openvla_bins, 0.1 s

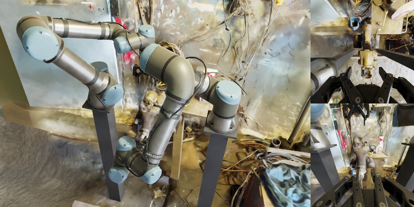R -72 173 1474, 29 -42 86, 95 20 -23, 40. L -42 -105 1538, 1 75 67, 96 19 -23, 87. Camera 1243, 0 -76 -66

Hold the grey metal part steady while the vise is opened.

124 141 139 136 130 127 115 130 134 130 127 128 128 254
